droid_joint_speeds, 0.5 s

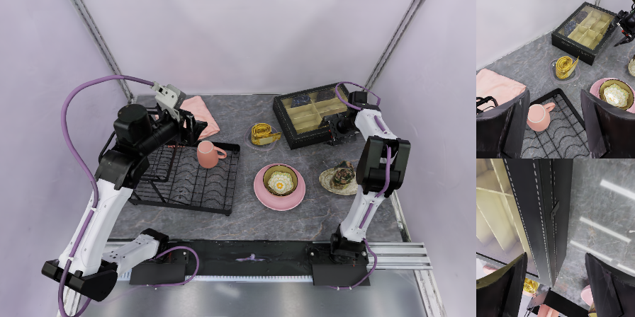R joints -10 115 89 -44 -9 68, 451 -316 90, 36 11 -93, -90 -23 -37, 68. L joints -21 59 76 -28 16 3, 288 146 404, 78 -60 -19, -61 -79 0, 57. Camera -161 11 969, 50 2 -87, 1 -100 -2

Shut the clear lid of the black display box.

[-0.11, -0.41, -0.60, 0.72, -0.28, 0.04, 0.00, 0.00, 0.00, 0.00, 0.00, 0.00, 0.00, 0.32]
